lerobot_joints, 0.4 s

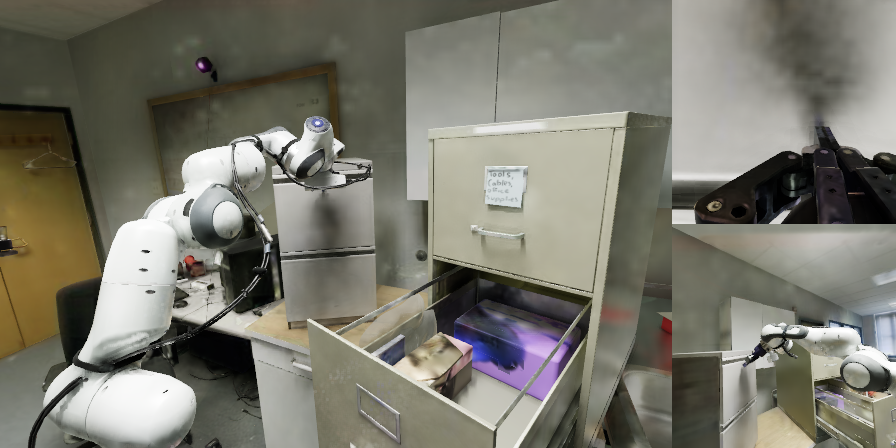R joints 15 23 -13 -65 37 131 -43, 818 154 594, 65 45 -61, -57 82 0, 0. Camera -172 -552 744, 81 54 -23, 54 -84 -6
{"j1.pos": 14.9, "j2.pos": 23.5, "j3.pos": -12.7, "j4.pos": -65.2, "j5.pos": 37.3, "j6.pos": 130.9, "j7.pos": -43.4, "grip.pos": 1}

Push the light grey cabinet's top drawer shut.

{"j1.pos": 13.9, "j2.pos": 24.2, "j3.pos": -11.4, "j4.pos": -63.9, "j5.pos": 37.9, "j6.pos": 130.9, "j7.pos": -43.7, "grip.pos": 0}
